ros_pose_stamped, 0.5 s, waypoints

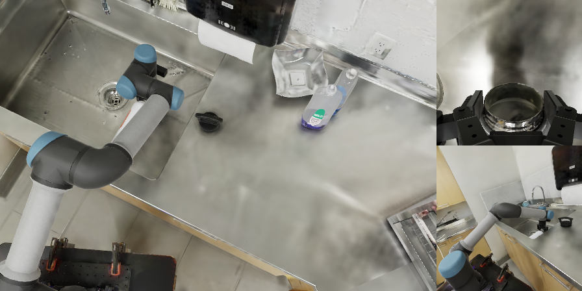R 775 -135 47, -23 10 -97, -38 -93 0, 61. Camera 113 -452 1628, 30 2 -95, 6 -100 0
pose: {position: {x: 0.7748, y: -0.1348, z: 0.0469}, orientation: {x: -0.973, y: 0.190, z: 0.125, w: 0.026}}
gripper: {position: 0.0606}

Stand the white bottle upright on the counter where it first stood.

pose: {position: {x: 0.7771, y: -0.1347, z: 0.1471}, orientation: {x: -0.981, y: 0.192, z: -0.034, w: -0.004}}
gripper: {position: 0.0203}
